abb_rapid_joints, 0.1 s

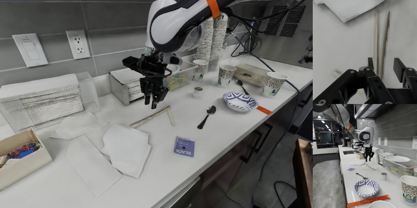R joints 10 30 -6 -97 15 129 100, 687 85 74, 5 16 -99, 97 -26 1, 38. Camera 395 498 405, 45 -70 -55, -84 -54 0
MoveAbsJ [9.5,29.7,-5.8,-96.8,14.6,129.5,100.3], vmax, fine, tool0;
g_MoveTo 38.0;

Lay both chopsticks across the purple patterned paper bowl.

MoveAbsJ [9.9,30.4,-6.2,-95.6,15.2,128.7,101.2], vmax, fine, tool0;
g_MoveTo 38.1;
